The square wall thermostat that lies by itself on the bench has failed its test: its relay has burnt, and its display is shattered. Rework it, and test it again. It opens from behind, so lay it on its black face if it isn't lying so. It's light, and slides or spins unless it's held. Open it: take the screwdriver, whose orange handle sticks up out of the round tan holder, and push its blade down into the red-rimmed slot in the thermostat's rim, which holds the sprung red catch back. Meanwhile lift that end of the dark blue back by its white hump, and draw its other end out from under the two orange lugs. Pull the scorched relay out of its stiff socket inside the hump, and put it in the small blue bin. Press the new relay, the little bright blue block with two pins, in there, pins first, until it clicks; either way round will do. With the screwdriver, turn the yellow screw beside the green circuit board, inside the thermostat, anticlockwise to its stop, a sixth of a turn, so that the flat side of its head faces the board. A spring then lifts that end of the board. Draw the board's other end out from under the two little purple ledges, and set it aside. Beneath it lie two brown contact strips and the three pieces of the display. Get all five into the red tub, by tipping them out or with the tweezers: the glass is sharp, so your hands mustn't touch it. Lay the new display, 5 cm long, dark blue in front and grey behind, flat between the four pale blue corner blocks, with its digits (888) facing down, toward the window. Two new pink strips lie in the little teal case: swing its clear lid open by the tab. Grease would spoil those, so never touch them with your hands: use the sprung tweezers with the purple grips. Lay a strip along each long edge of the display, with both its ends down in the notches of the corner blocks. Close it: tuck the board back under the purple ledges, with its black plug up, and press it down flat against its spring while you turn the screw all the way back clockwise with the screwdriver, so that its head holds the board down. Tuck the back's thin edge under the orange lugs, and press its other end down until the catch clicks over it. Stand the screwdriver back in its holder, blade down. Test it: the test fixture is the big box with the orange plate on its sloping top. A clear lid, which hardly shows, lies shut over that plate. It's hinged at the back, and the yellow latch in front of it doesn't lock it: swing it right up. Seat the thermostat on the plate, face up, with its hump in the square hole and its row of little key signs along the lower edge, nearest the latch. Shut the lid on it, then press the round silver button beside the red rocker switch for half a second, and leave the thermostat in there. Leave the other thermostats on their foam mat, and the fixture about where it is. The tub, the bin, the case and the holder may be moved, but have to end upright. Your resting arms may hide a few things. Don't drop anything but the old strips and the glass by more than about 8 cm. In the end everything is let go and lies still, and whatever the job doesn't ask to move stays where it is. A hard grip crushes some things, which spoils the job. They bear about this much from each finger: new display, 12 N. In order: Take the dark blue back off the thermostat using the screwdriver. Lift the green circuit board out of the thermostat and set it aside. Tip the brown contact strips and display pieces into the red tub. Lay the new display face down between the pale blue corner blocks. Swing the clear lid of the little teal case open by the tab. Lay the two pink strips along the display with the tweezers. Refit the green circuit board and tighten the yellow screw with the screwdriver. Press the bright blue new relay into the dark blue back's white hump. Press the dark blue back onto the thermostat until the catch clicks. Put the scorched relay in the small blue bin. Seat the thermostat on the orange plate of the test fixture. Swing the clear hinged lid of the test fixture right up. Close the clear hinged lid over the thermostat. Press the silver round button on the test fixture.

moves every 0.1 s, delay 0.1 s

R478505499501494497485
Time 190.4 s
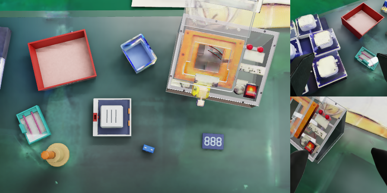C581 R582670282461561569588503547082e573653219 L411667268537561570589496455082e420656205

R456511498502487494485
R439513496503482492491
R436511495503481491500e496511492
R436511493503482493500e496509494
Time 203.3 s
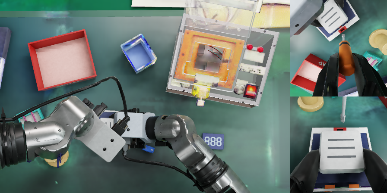C581 R484709263417556500502502600050e546676226 L473685264498600502441500419017e435627249

L501501499500462500490
L501501498500461500490
L501501499500461500490
L500500500500474500490
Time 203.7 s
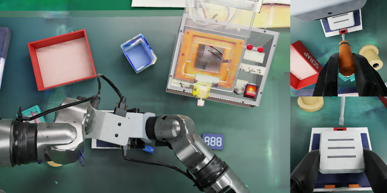C581 R484709263417556500502502600050e546676226 L474686264498600500482500402017e438631251

L498498502500487501490
L498498502501497500490
L500500500
hold
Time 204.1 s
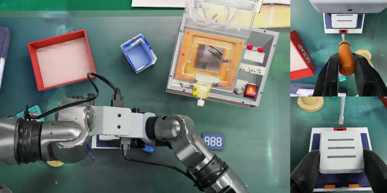C581 R484709263417556500502502600050e546676226 L474686265497600501499500400017e440634252

hold
hold
hold
hold
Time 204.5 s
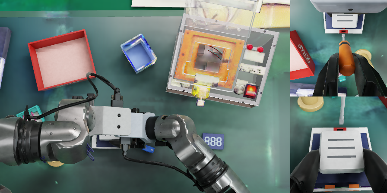C581 R484709263417556500502502600050e546676226 L474686265497600501499501400017e440634252

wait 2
L500503500
L501506500
L501506500
L501503501
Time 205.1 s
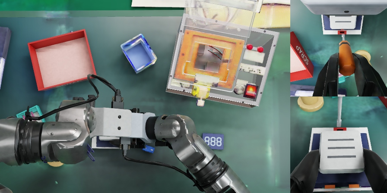C581 R484709263417556500502502600050e546676226 L474687264498600500498500400017e440635252

L499500502
L499500502
L499500502
L499500502
L499500502
hold
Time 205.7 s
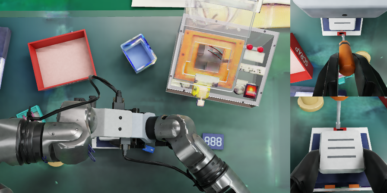C581 R484709263417556500502502600050e546676226 L475687264498600500498500400017e440635252

hold
hold
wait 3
L499501501
L500502501
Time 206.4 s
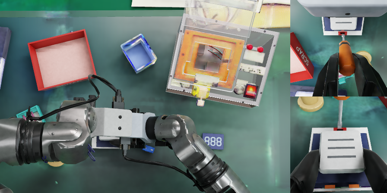C581 R484709263417556500502502600050e546676226 L474687264498600500498500400017e440635252

L500503500
L500503499
L501504499
L501502500
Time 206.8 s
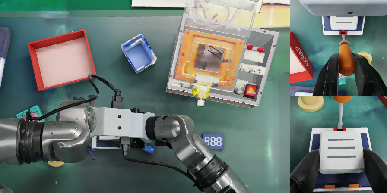C581 R484709263417556500502502600050e546676226 L474688264498600500499500400017e440636252

hold
hold
hold
L500504499
L500507498499500501490
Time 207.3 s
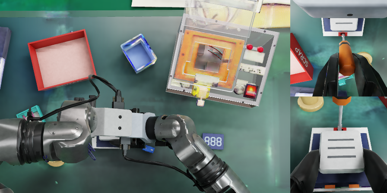C581 R484709263417556500502502600050e546676226 L474689264498600500498500400017e440636252

L499509495497500501490
L498509493496500501490
L496510490495500501490
L496513488494501502490
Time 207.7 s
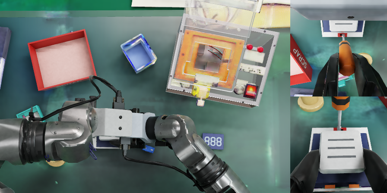C581 R484709263417556500502502600050e546676226 L474690264497600500499500400017e440637252

L496512488494501502490
L497511489494501502490
L497511489494500502490
L497511489494500502490
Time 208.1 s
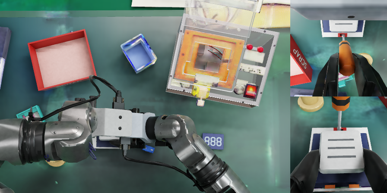C581 R484709263417556500502502600050e546676226 L474691264497600499499499400017e440637252

L497511488495500502490
L496511488495500502490
L496510489495501502490
L497509490495501501490
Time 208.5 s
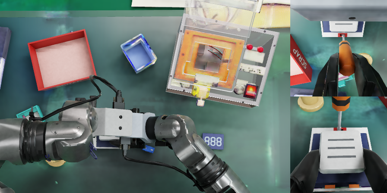C581 R484709263417556500502502600050e546676226 L474691264497600499499499400017e440637252

L496510489495500501490
L497511488495500502490
L497510489495500502490
L497509490495500502490
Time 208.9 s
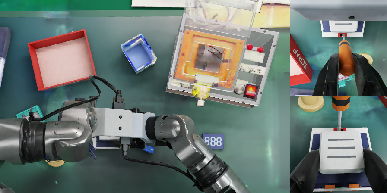C581 R484709263417556500502502600050e546676226 L474691264497600500499500400017e440637252

L497510490495500501490
L497510489495501501490
L497510489495501501490
L497510490495501501490
L497510489495500502490
